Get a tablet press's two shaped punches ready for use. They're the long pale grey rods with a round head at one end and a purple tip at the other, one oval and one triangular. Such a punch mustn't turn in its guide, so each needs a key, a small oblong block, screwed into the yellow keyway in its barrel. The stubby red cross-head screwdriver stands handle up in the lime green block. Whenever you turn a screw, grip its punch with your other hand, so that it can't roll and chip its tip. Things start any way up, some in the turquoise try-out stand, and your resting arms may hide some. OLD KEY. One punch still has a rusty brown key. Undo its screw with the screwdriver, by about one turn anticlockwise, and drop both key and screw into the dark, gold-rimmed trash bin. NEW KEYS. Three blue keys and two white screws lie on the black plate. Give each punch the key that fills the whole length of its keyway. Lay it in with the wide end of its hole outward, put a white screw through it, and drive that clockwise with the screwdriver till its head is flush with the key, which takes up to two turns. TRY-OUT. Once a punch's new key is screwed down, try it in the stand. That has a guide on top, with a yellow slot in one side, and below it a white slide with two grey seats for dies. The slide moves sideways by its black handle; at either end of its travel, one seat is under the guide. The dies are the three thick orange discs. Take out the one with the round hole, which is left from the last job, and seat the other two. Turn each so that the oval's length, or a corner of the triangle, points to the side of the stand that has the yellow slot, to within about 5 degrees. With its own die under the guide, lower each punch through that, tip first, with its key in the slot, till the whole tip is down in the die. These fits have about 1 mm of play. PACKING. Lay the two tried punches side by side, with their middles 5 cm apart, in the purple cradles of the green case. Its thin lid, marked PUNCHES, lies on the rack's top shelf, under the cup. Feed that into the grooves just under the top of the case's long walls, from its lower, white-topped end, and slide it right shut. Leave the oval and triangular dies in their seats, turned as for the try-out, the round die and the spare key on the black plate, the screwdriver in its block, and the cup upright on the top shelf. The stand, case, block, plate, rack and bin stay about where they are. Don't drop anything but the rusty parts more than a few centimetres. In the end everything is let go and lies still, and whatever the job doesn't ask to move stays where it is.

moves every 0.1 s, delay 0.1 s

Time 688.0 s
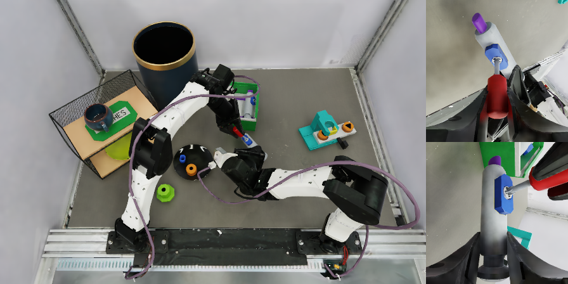C561 R529718361502545589520412543032 L517707370553585493584447492022

R499498501 L499499499546571497490
R499498501 L499499500546572497490
R499498501 L499499500545572498490
R498498501 L499498500546573498490
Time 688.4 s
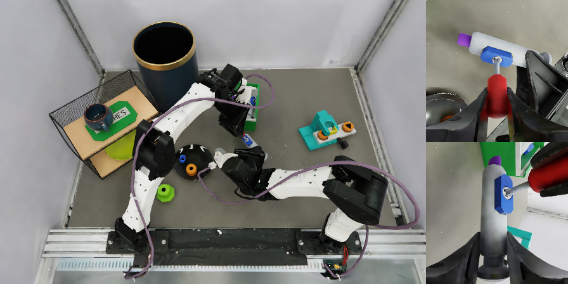C561 R530718361503545589519412544032 L517708369553585493555460426022

R497496502501501503490 L498496500547573497490
R496495502502501503490 L497495500543565497490
R496495502502501503490 L497495500538558498490
R496495502502501503490 L497495500526540500490
